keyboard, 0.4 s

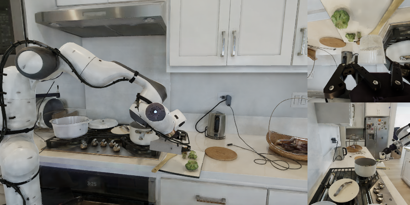R 104 333 898, 28 57 77, -94 -1 35, 68. Camera 489, 0 16 99, 100 0 0

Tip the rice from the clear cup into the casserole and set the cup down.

> a44 r76 w64 k7 e7 j4 x1
